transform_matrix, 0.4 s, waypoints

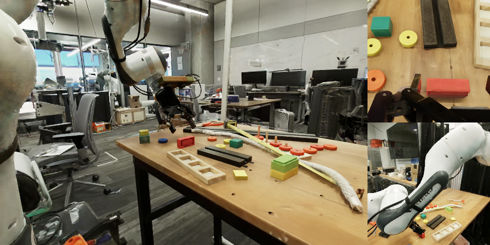R 512 206 60, -3 -71 -70, -100 4 0, 83. Camera 64 -313 227, 64 74 -20, 76 -65 -3
matrix: -0.024 -0.999 -0.030 0.512 -0.700 0.038 -0.713 0.206 0.714 0.004 -0.700 0.060; gripper: 0.083

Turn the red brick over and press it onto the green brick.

matrix: -0.026 -0.999 -0.029 0.515 -0.705 0.039 -0.708 0.208 0.709 0.002 -0.705 0.057; gripper: 0.082
